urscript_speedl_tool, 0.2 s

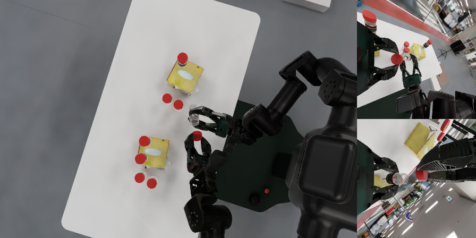R 54 1242 102, -94 10 32, 17 -69 70, 39. L 73 1178 9, -4 69 72, 87 38 -31, 41. Camera 1372, 0 100 7, 100 0 0

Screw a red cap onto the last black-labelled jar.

speedl(in_tool([0.015, -0.025, -0.017, 0.05, 0.07, -0.07]), a=5) # right
rq_move(193) # right
speedl(in_tool([0.010, 0.009, 0.039, 0.02, -0.02, -0.13]), a=5) # left
rq_move(159) # left
